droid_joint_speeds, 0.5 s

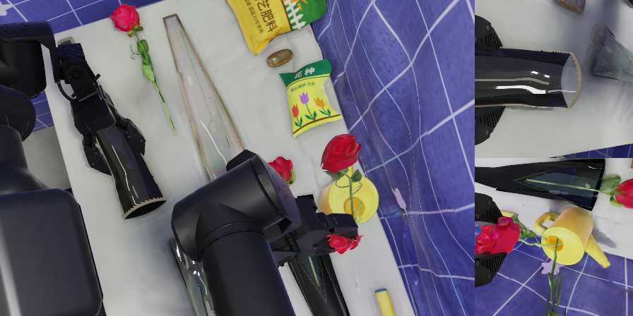R joints -133 -10 118 -117 -102 76 -12, 451 -89 232, 54 -25 -80, 84 23 49, 35. L joints 66 29 27 -144 -12 8 -69, 114 198 17, 9 -61 -79, -99 -15 1, 65. Camera 281 -66 1106, 6 18 -98, 95 -31 0

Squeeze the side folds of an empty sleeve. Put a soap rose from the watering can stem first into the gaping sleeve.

[-0.58, -0.33, -0.22, -0.29, 0.54, 0.09, 1.21, 0.77, 0.00, 0.00, 0.00, 0.00, 0.00, 0.00, 0.00, 0.45]
